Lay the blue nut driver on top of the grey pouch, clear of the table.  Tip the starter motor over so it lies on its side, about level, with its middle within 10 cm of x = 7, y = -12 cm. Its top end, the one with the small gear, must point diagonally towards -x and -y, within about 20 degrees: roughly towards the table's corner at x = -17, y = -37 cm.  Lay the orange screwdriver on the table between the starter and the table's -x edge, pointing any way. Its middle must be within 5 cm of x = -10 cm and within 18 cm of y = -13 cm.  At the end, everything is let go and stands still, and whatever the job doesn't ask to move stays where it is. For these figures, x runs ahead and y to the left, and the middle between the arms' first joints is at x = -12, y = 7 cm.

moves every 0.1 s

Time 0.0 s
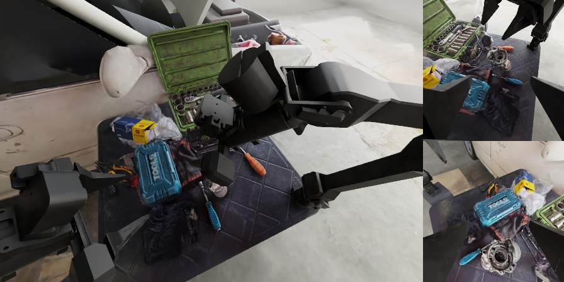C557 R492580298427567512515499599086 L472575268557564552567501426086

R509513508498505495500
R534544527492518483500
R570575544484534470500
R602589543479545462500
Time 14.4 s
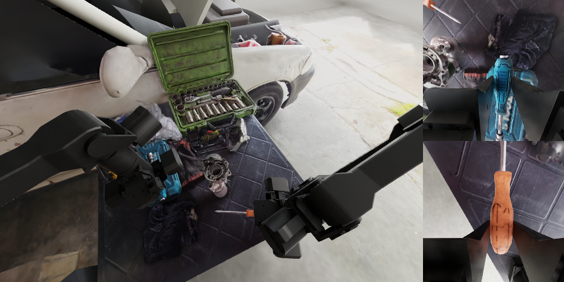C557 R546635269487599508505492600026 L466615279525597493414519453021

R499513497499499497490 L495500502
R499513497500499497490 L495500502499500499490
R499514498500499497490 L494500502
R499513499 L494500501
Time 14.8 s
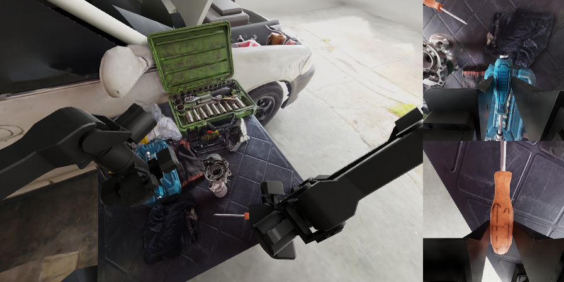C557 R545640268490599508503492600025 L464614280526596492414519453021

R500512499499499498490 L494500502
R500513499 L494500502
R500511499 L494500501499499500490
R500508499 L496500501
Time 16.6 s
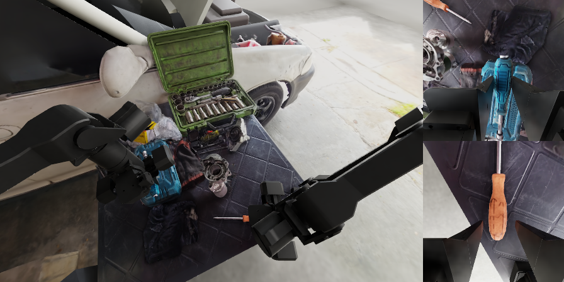C557 R546638268493599508502493600047 L461614281526596492414519452021

R494488505
R492488507500501501500
R493488507
R493488506
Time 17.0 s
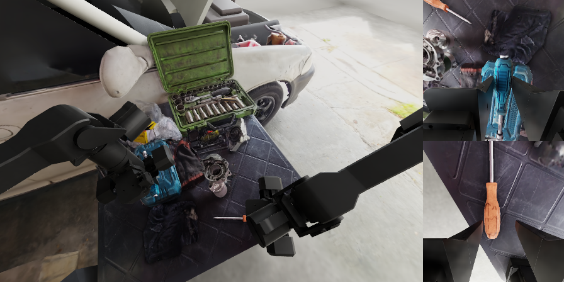C557 R543634270493599507503493600047 L461614281526596492414519452021

R493488507
R493488507
R495491505499501501500
R494492505
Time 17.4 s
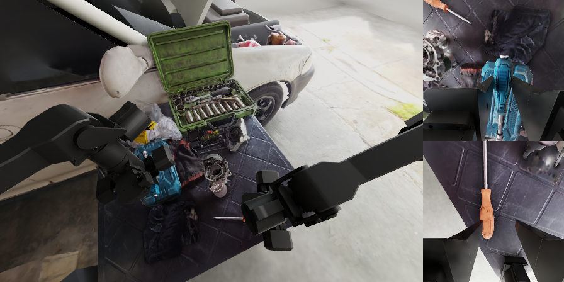C557 R541630273492599507503493600047 L461614281526596492414519452021

R493491507
R491489508
R491490507
R492490507500501501500
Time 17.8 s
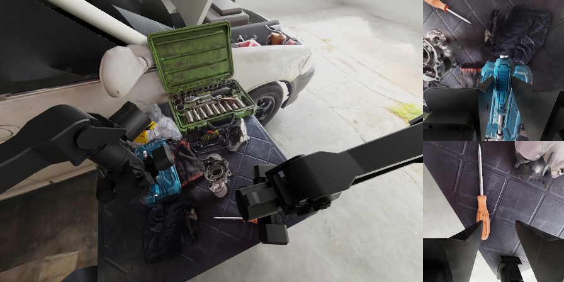C557 R538626275492599506504494600047 L461614281526596492414519452021

R492490508
R492490508
R494493506
R494493506499500500522
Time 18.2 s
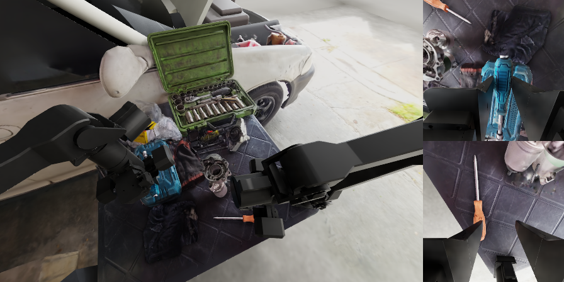C557 R535623278491599506504494600047 L461614281526596492414519452021

R492492507499501500522
R491490508499501500511
R491490508
R491490508
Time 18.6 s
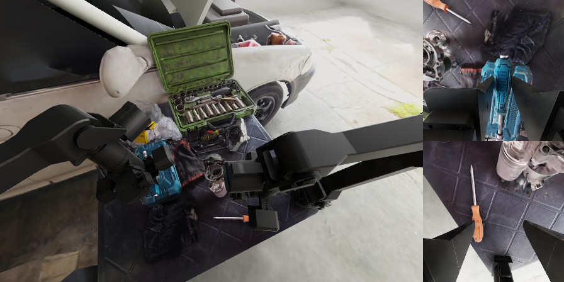C557 R531619281491599505506495600069 L461614281526596492414519452021

R491491507500500501500
R491491508
R493493506
R493493506499500500517
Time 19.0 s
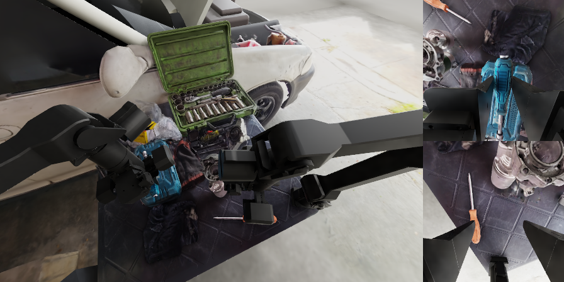C557 R528616284491599505506496600073 L461614281526596492414519452021

R491491506499500501517
R490490507499501501508
R491491507
R491491508
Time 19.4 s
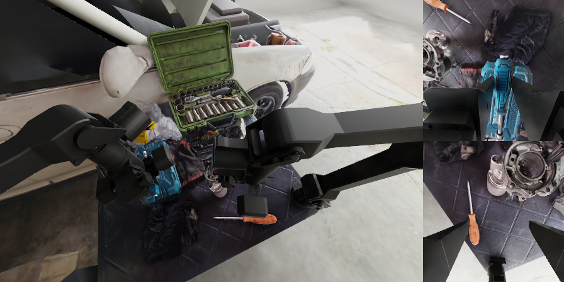C557 R525613287490599504508497600086 L461614281526596492414519452021

R491491508
R491491508500500501500
R493493506
R492493506
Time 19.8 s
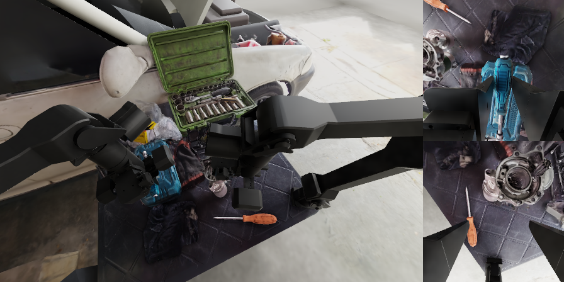C557 R521610290489599504508497600086 L461614281526596492414519452021

R490492506
R490491507500501501500
R490491507
R490491507
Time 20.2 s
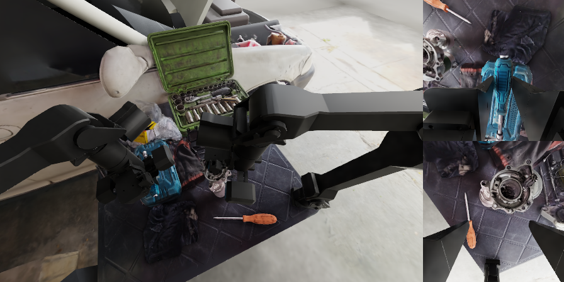C557 R517607293489599504509497600086 L461614281526596492414519452021

R490491507
R491492507499500500500
R492493506
R492493505
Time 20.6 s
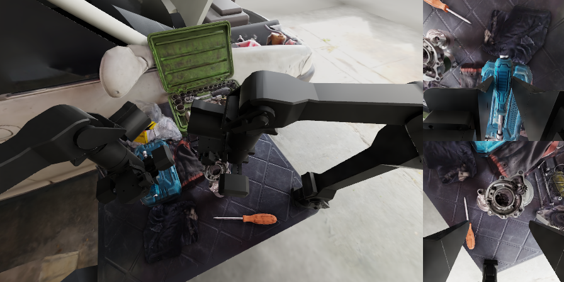C557 R514604295489599503509498600086 L461614281526596492414519452021

R492493504
R493494504
R494495504
R494496503
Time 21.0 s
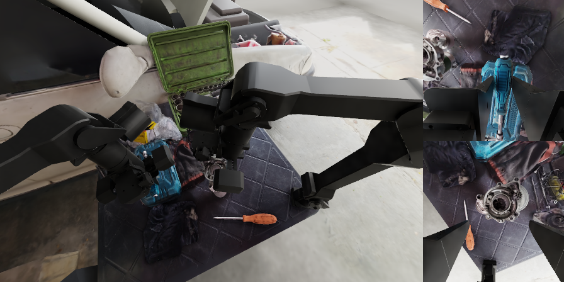C557 R511602297489599503509498600086 L461614281526596492414519452021

R495496503
R495495503
R496496503500501501500
R496497502
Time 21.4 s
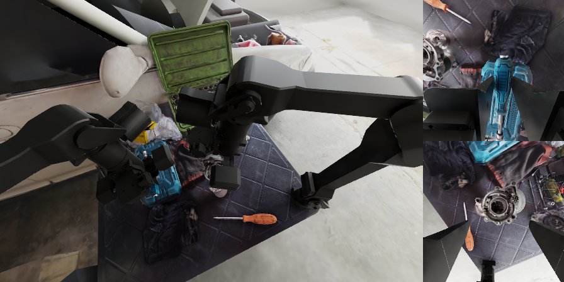C557 R509600298488599503509498600086 L461614281526596492414519452021

R496498502
R496496502
R497496502
R497497502
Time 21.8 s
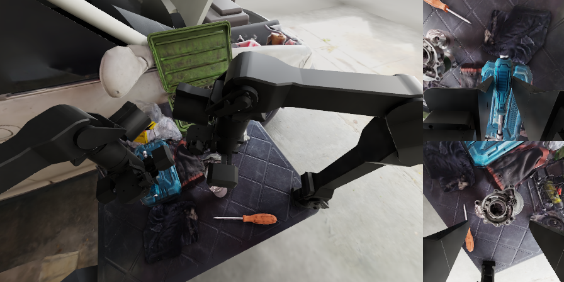C557 R508599299488599503509499600086 L461614281526596492414519452021

R497497502
R496497502
R496497502
R497497502
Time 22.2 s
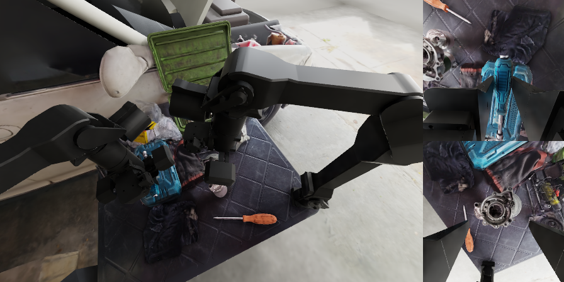C557 R507598300488599503509499600086 L461614281526596492414519452021

R497497502
R497498502
R498499501
hold
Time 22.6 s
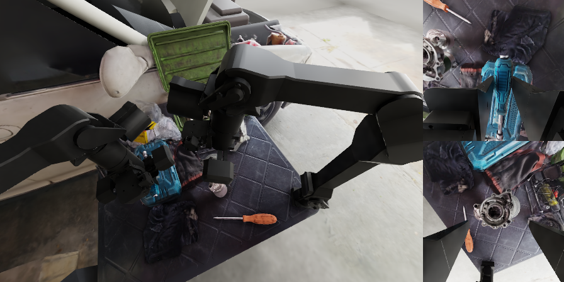C557 R506598300488599503509499600086 L461614281526596492414519452021

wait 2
L497499499
L495497498
L494496497
L494496497
L494496498
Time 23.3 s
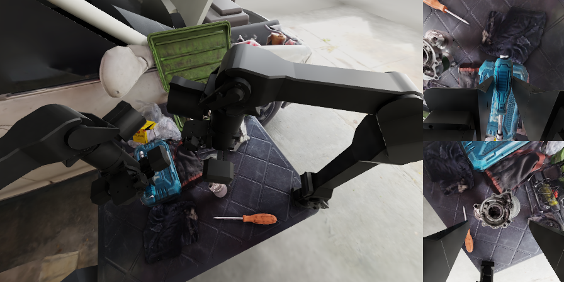C557 R506598300488599503509499600086 L459613280526596492414519452021

L495496498
L495496498
L495496497
L497498498
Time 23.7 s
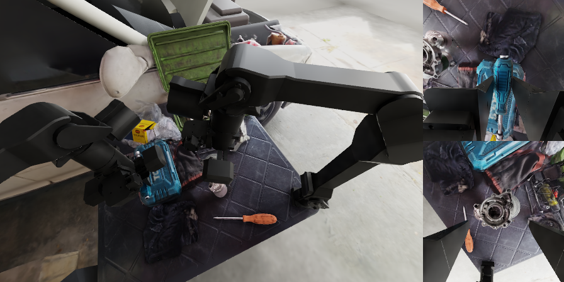C557 R506598300488599503509499600086 L457611280526596492414519452021

hold
hold
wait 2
R500517500499499496500
R501550499498498488500
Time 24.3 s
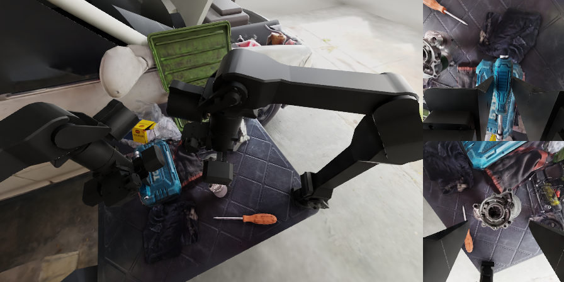C557 R506602300492600502509499600086 L456611279526596492414519452021

R504560498498499486500
R504535499499500492500
R501508500
hold
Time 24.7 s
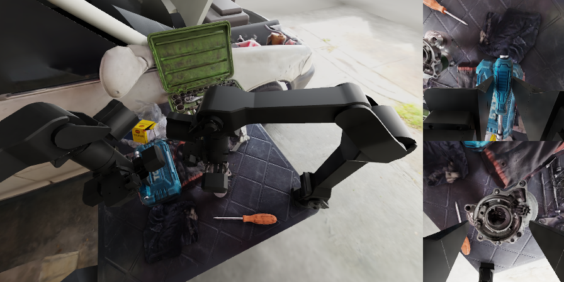C557 R507615299502600500507500600086 L456611279526596492414519452021

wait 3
R499501501
R498503501
R498504501
R499504500
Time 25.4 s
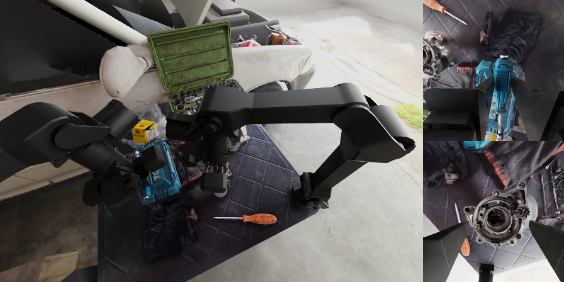C557 R507615300501600500508500600086 L456611279526596492414519452021

R500505500
R501505500
R501504500
R501504500
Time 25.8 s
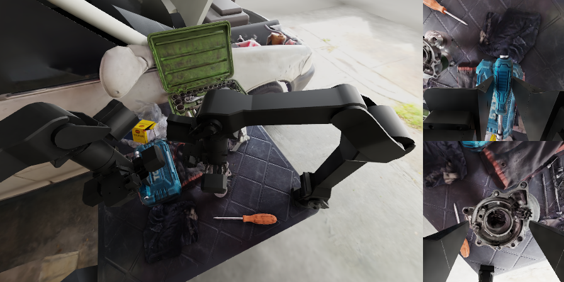C557 R507617300501600500508500600086 L456611279526596492414519452021

R500504500
R500504500
R500504500
R501504500
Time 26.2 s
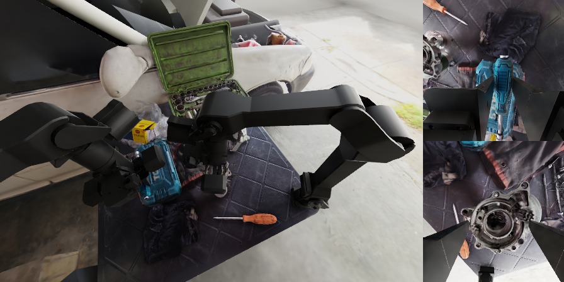C557 R507618300501600500508500600086 L456611279526596492414519452021

R501504500
R501504500
R500500500
R500500500
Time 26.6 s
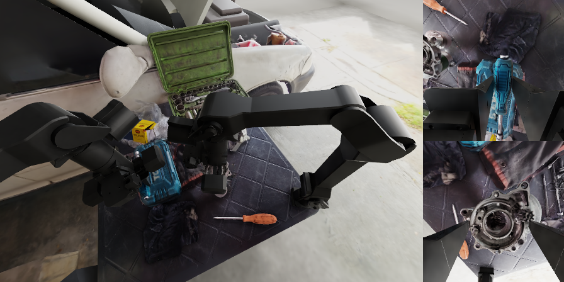C557 R507618300501600500508500600086 L456611279526596492414519452021

hold
hold
R501501500500500500474
R500501500500500501474
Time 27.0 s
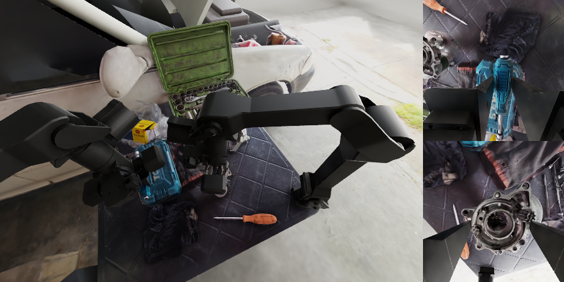C557 R507618299501600500508500600080 L456611279526596492414519452021

R501501500500500500481
R501501501500500500482
R500501500500500500482
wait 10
R501497500500501502490
R501492501501501505490
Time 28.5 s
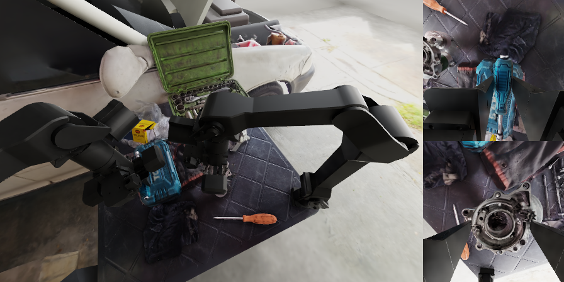C557 R507618299499600500508500600079 L457611279526596492414519452021

R504490504502504511490
R506489505502506515490
R506489506503507519490
R505492506503508520490
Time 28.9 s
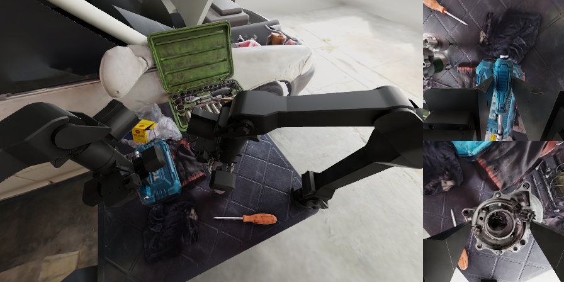C557 R510617302482598504517499599079 L457611279526596492414519452021

R505494507504508520490
R504495507505508520490
R505497504505508516490
R506499502503509512490
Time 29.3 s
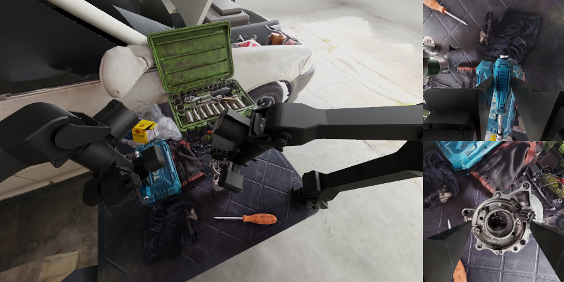C557 R513617303463592512528499596079 L457611279526596492414519452021

R507500499502509507490 L504501502
R508503497501508503490 L508503504501500500490
R508502497501505501490 L511504506502500501490
R509502497 L512505506502499501490
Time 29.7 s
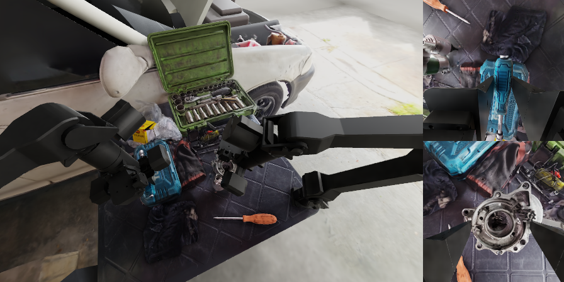C557 R516618302459589517538499593079 L460613281526596493414520453021

R508502497 L510505506
R509501497 L510505506502500501490
R510502497 L511505507
R508502497 L510504507502500501490
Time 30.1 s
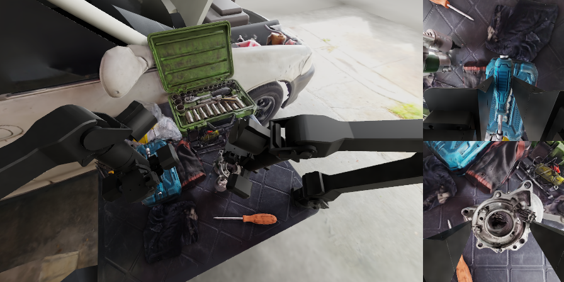C557 R519618301459589518538499593078 L464615283524597496414520453021

R508502496 L510505507502499501490
R510502496 L510506507
R509502497 L509505506502500501490
R509503497 L509506506502500501490
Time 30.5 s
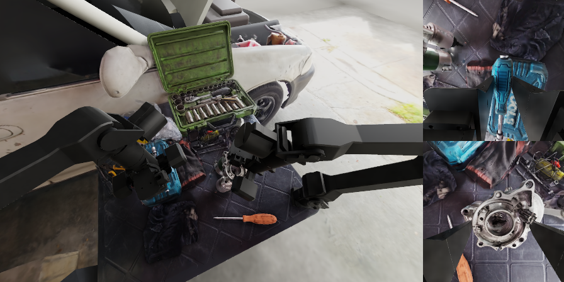C557 R523619300459589518538499593078 L468617286523597498414520453021

R509503496 L510506507502499501490
R508503496 L509506507
R508503497 L509506507502500501490
R509503497 L509506508
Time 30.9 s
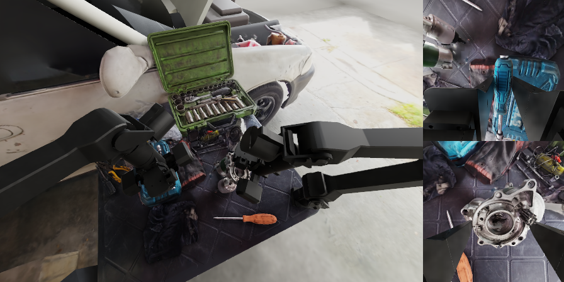C557 R526620298459589518538499593077 L471620289522598501414520453021

R508503497 L508506508502500501490
R508503496 L508506507502499501490
R508503497 L509507507
R509503497 L508506507502500501490
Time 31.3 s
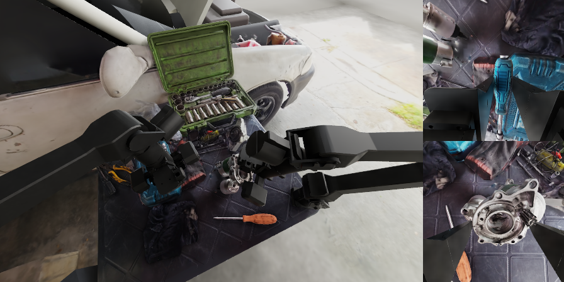C557 R528621297458589518537498593077 L475622292521598503414520454021

R508503497 L508507507
R509505496 L509507508502500501490
R509505496 L507508507
R509505496 L507508507502500501490
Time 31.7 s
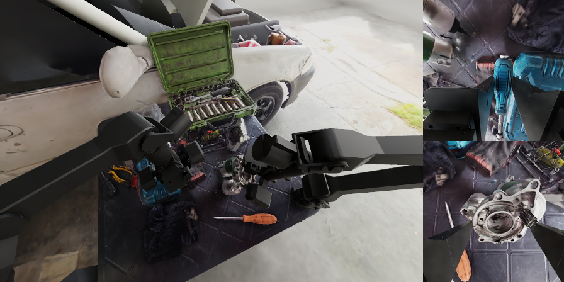C557 R531622296457588519537498593077 L478625294520598505413520454020

R510507496 L508508508502499501490
R509507496 L507508507
R509508497 L507508506501500501490
R510509496 L507509507502500501490
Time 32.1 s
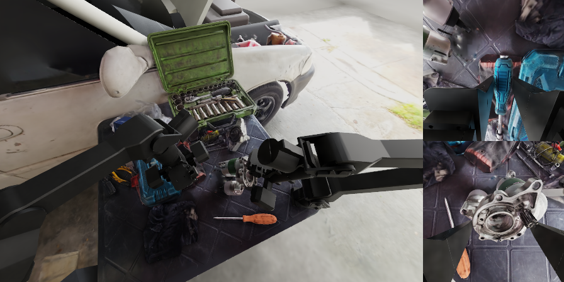C557 R534623295456588519537498593077 L481629297519598507413520454020

R509508496 L506508507
R508508496 L506508506502500501490
R508508497 L507510507
R507508498 L505510506
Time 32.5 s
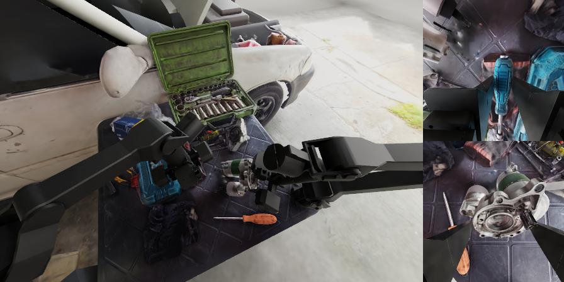C557 R537625294456588519537498593077 L483633300517598509413520455020

R507509497 L505510506501500501490
R507510497 L505511506
R505508498 L505510505502499500490
R502508499502500499490 L504512503
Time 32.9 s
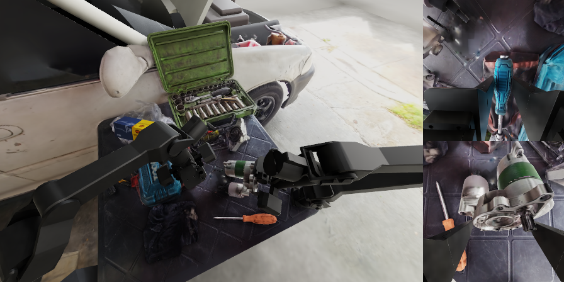C557 R540630293460590519537497593077 L485637302517598511413520455020

R501510499504500499490 L503513504
R500507499 L502509503
R499507501503500500490 L501507501
R497509503505500499490 L501508501
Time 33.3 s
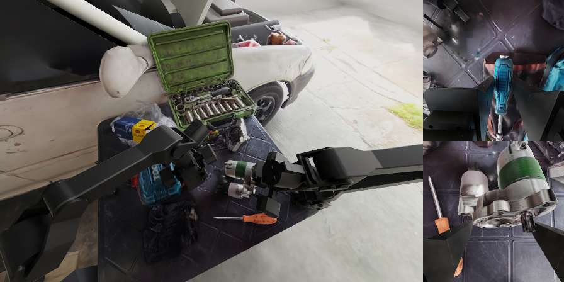C557 R541634293462589523536491593077 L486641303517598511413520455020

R497508503505500499490 L501508501
R497506502503500499490 L500506500
R497502501501500500514 L499503500501500501517
R498500500501500500510 L500502499500500501517
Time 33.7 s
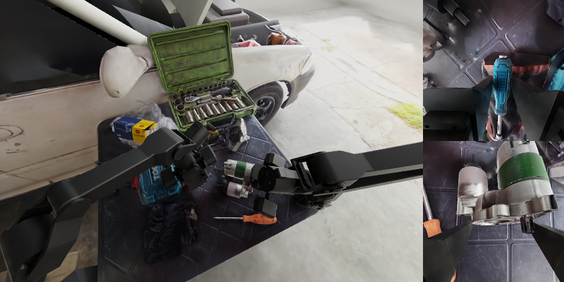C557 R540636294463589527536487592082 L486643303516598512413520455032

R499499500500500501508 L499501500500500501512
hold
hold
hold
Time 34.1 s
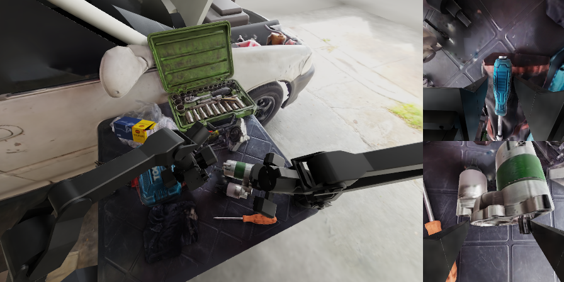C557 R540635294462589527537487592087 L486643303516598512413519455038

hold
R502490498 L497487499
R504480497 L495473497
R506465495 L493457495
R508457494 L491449492
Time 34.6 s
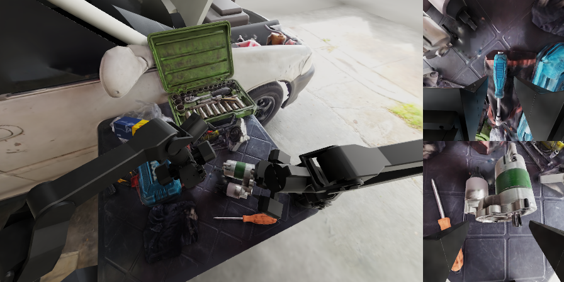C557 R541626292462589527536487592087 L484631301516598512413519455038

R506451496 L487450488500500499540
R502451499 L482453484500500499540
R500471501 L487475489500500500534
R500491500 L495492496500500501512
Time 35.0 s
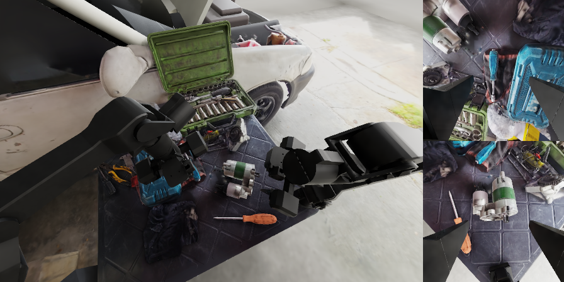C557 R542610292460588527537489592087 L479615297516598512413520455083

hold
hold
hold
hold
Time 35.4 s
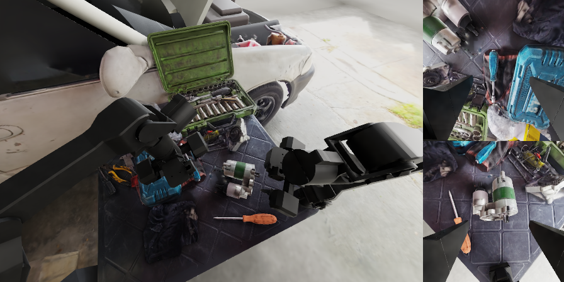C557 R542610292460588527537488592087 L479616297516598512413520455084

hold
hold
hold
hold
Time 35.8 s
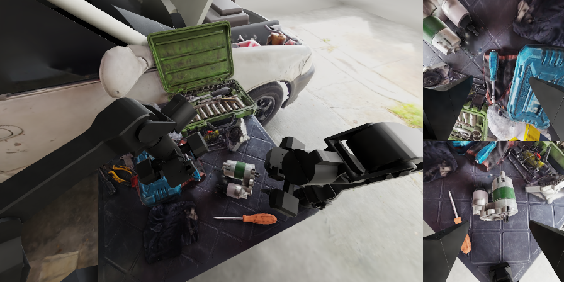C557 R542610292460588527537488592087 L479616297516598512413520455084

hold
hold
hold
hold
